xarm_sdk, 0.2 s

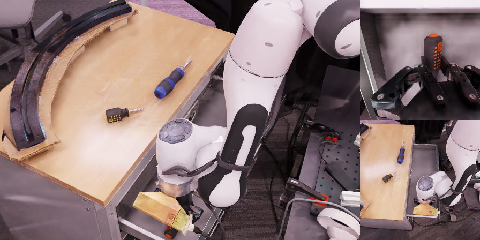R 456 286 -191, -1 1 -100, 100 -9 -1, 28. Camera 199 846 827, 28 -63 -72, -91 -41 0
arm.set_servo_cartesian([456.2, 285.6, -190.5, -179.5, -0.4, 84.6])
arm.set_gripper_position(282)

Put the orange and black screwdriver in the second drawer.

arm.set_servo_cartesian([456.3, 285.7, -190.6, -179.6, -0.4, 84.7])
arm.set_gripper_position(4)
